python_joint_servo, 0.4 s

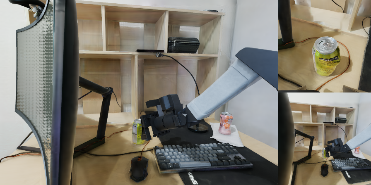R joints 27 121 73 21 0 0, 501 255 74, 79 41 -45, 46 -89 0, 74. Camera -59 396 369, 97 -16 -16, -16 -99 1
arm.servo_j([0.472, 2.109, 1.275, 0.367, -0.001, -0.003])
arm.gripper.move(0.074)

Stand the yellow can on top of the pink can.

arm.servo_j([0.471, 2.175, 1.339, 0.375, 0.006, 0.001])
